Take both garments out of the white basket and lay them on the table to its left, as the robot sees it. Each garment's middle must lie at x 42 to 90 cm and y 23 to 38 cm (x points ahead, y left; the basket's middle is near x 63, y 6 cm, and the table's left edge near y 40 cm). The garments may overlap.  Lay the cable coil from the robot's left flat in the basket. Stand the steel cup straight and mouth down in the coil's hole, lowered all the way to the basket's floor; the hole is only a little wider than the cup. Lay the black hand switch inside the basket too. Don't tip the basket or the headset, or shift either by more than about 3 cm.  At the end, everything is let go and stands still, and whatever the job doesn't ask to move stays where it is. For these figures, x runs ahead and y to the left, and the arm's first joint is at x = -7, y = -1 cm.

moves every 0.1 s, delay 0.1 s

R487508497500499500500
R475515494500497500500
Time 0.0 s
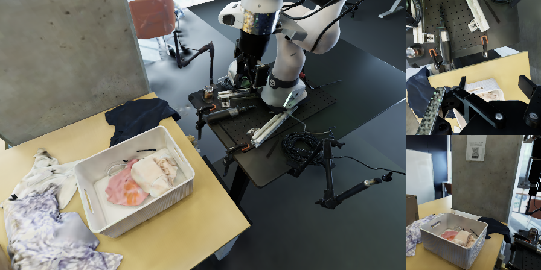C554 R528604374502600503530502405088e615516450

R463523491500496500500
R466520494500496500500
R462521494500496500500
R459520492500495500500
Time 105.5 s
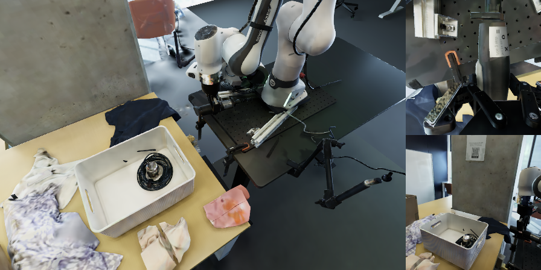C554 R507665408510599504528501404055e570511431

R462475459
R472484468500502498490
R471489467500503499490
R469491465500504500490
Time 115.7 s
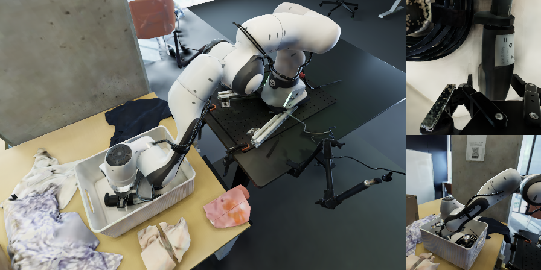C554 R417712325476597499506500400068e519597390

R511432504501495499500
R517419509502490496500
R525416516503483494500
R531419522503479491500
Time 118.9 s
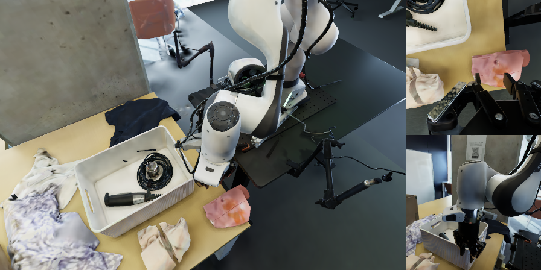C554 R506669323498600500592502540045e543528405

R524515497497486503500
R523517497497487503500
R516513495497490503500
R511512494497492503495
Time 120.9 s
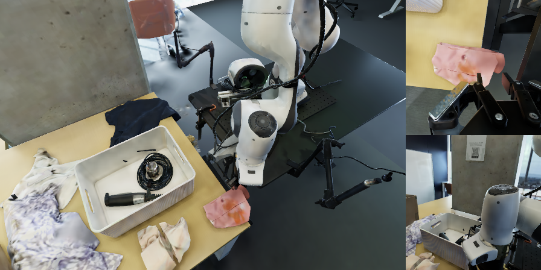C554 R529683328498600499577503564040e545530401

R491502487
R495502491
R498502495
R500501498
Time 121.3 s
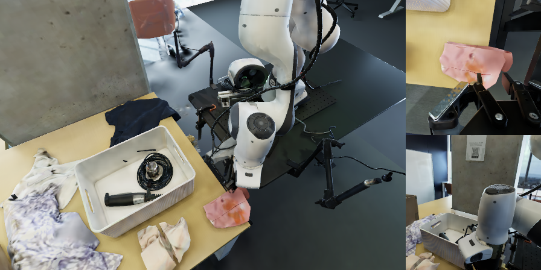C554 R527683325496600497578505562040e544531400

hold
R500499502
R500499502
R500499502
R500498502
R500498502
R500498502
R500498502
R500498502
R500498502
R500498502
R500498502
R500498502
R500499502
R501499502
hold
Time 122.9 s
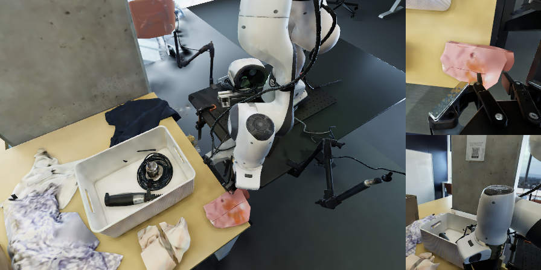C554 R526683324496600497578505562040e543531400

hold
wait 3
R499515497
R498530494
R499538492
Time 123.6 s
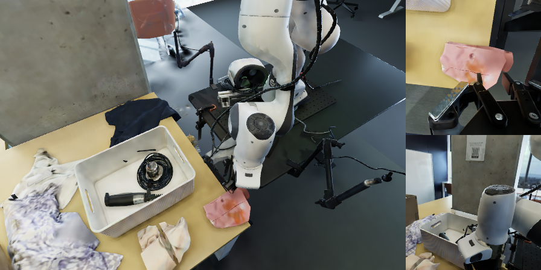C554 R526683325496600497578506563040e543531399

R500549488
R499553485
R498552483
R497541485
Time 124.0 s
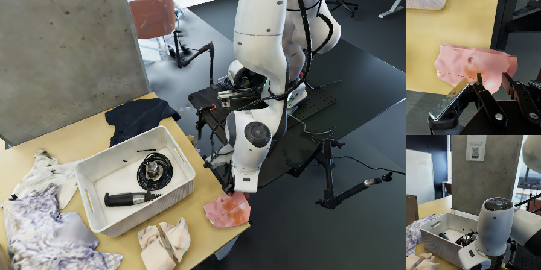C554 R526693325496600497578505563040e541537394

R497536486
R497532488
R497530490
R498525491
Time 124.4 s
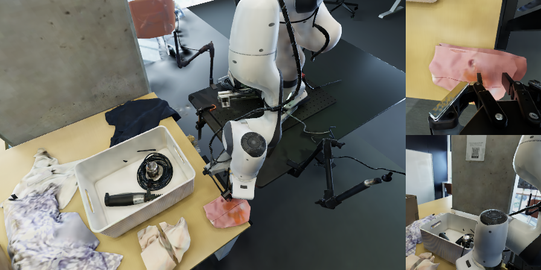C554 R526701324496600497578505562040e538543389

R498523492
R498521492
R498521492
R499521493
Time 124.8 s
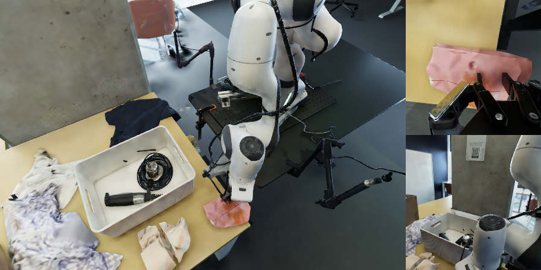C554 R526705323496600497578505562040e538547387

R499522493
R499522493
R499520493
R499517494
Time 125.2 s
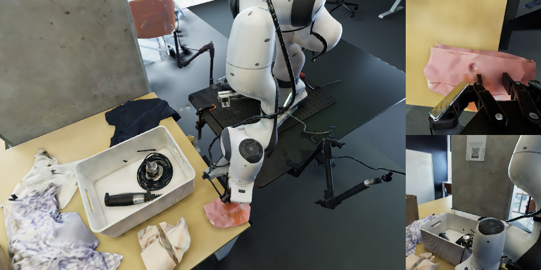C554 R526708323496600497578505562040e537549386

R499514494
R499512494
R499511494
R500511494
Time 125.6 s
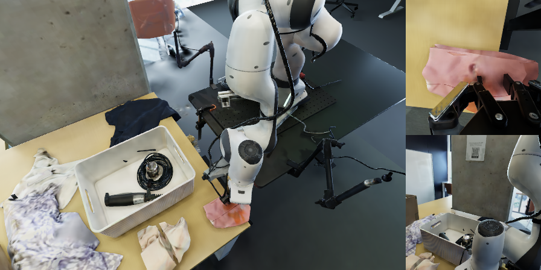C554 R526709323496600497578505562040e537550385

R500511495
R500509497
R500506498
R501505500
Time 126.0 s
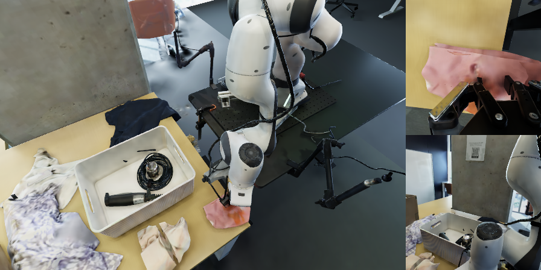C554 R525710321496600496578506562040e537551384

R501505501
R501504501
R501504501
R501504501500500499460
R501504501500500499460
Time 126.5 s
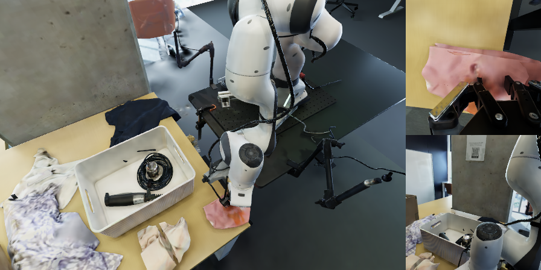C554 R525711321496600496578506562038e537552384

R502504502501500499464
R502505503501499499473
R503504504501499499482
R503504505501499499490
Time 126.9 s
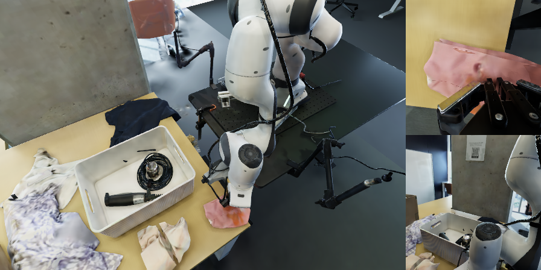C554 R525711320495600496578506562010e537552383

R503503504501499499492
R502502504501500499492
R502502504501500499492
R502502504
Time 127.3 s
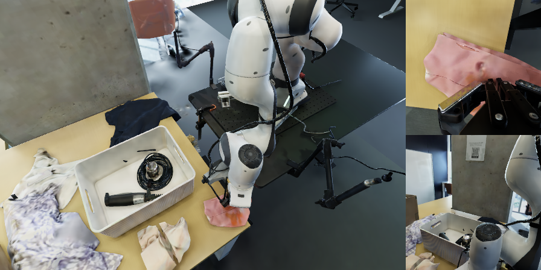C554 R525711321496600496578506562008e537552384

R502502504
R502502504
R502502504
R502502504
R502502504
R502502504
R502502504
R502502504
R502502504
R502502504
R502502504
R495495498501496499492
R488488493501493499492
R477488484501490499492
R469489477501489499492
R473492480501491499493
R476495480501492499493
